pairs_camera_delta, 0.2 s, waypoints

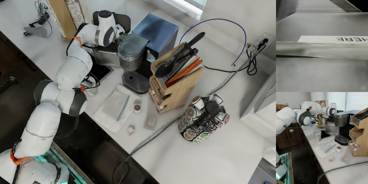R -162 -267 1237, 2 38 92, -98 -16 9, 39. Camera 1056, 0 -46 -89

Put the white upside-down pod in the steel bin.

position x=+0 y=-1 z=-2 rotation rx=+0.0 ry=-0.2 rz=-0.4 grip=+10
